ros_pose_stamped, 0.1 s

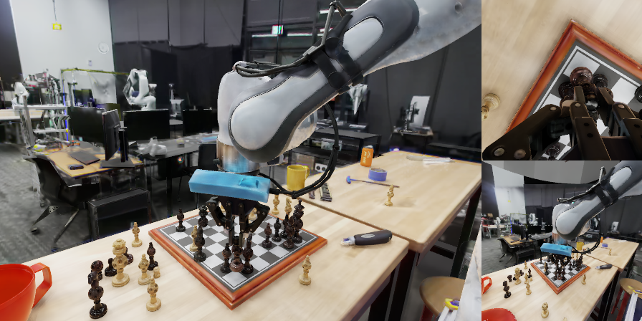R 407 136 117, 1 -3 -100, 86 51 0, 16. Camera 38 477 419, 71 -66 -25, -67 -74 4
pose: {position: {x: 0.4073, y: 0.1361, z: 0.1166}, orientation: {x: 0.497, y: 0.868, z: -0.008, w: 0.012}}
gripper: {position: 0.0162}

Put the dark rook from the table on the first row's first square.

pose: {position: {x: 0.4071, y: 0.1412, z: 0.1058}, orientation: {x: 0.499, y: 0.867, z: -0.001, w: 0.007}}
gripper: {position: 0.0000}
